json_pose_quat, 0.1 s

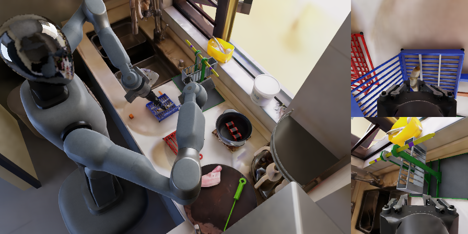R 554 -26 451, 41 65 -64, 10 -73 -68, 34. L 431 26 261, 44 -21 -87, 4 97 -22, 16. Camera 57 -670 1413, 29 45 -84, 84 -54 0
{"right": {"position": [0.554, -0.026, 0.451], "rotation": [0.369, -0.905, 0.032, -0.211], "gripper": 0.034}, "left": {"position": [0.431, 0.026, 0.261], "rotation": [0.225, -0.006, 0.968, -0.112], "gripper": 0.016}}

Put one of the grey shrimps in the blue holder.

{"right": {"rotation": [0.368, -0.905, 0.032, -0.212]}, "left": {"position": [0.432, 0.024, 0.259], "rotation": [0.223, -0.010, 0.968, -0.113], "gripper": 0.014}}
